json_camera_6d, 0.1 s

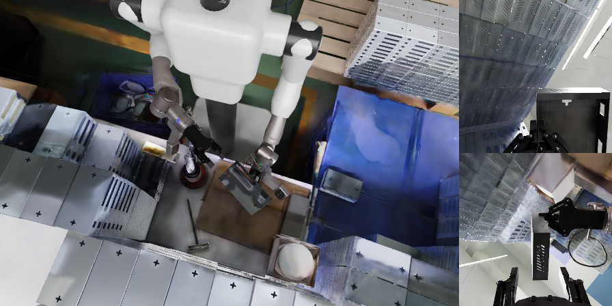R -44 21 901, 67 73 -7, 52 -40 75, 56. L 54 160 929, -34 56 -75, 52 -55 -65, 2. Camera 1288, 0 -33 -94
{"right": {"position": [-0.044, 0.021, 0.901], "rotation": [-0.526, 0.544, 0.654, 0.518, -0.404, 0.754], "gripper": 0.056}, "left": {"position": [0.054, 0.160, 0.929], "rotation": [0.781, 0.614, 0.110, 0.524, -0.551, -0.649], "gripper": 0.002}}

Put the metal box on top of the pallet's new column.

{"right": {"position": [-0.044, 0.021, 0.901], "rotation": [-0.527, 0.545, 0.652, 0.518, -0.403, 0.755], "gripper": 0.056}, "left": {"position": [0.053, 0.159, 0.927], "rotation": [0.778, 0.618, 0.109, 0.529, -0.552, -0.645], "gripper": 0.000}}
